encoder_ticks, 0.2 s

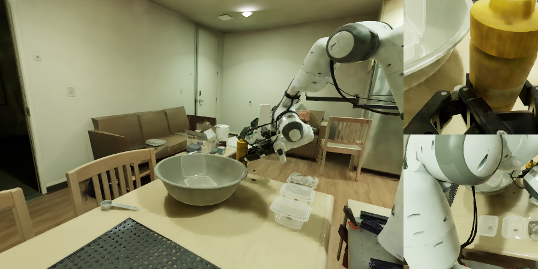R joints -6 26 -23 -129 118 125 32, 605 -193 112, 84 30 -45, 35 -94 3, 54. Camera 229 747 463, 54 -81 -23, -83 -56 2
1975,2342,1783,580,3391,3467,2412,54

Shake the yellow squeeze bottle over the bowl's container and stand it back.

1947,2401,1800,622,3409,3428,2413,15
